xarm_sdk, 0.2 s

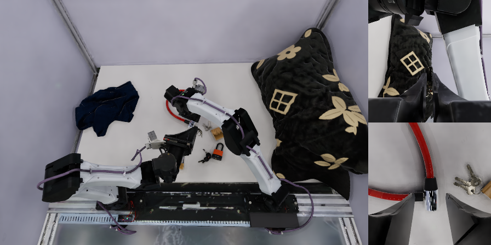R 392 9 63, 50 -27 -83, -44 -90 2, 48. L 209 7 261, 97 -26 -2, 1 -2 100, 8. Camera -163 2 965, 50 5 -87, 2 -100 -4
right.set_servo_cartesian([392.0, 8.5, 63.3, 178.3, -34.2, -25.1])
right.set_gripper_position(466)
left.set_servo_cartesian([208.9, 6.5, 260.8, 90.9, -0.9, 75.1])
left.set_gripper_position(77)

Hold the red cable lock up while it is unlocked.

right.set_servo_cartesian([399.0, 13.4, 59.8, 180.6, -34.9, -23.4])
right.set_gripper_position(468)
left.set_servo_cartesian([208.9, 5.8, 261.6, 90.9, -0.8, 74.8])
left.set_gripper_position(0)
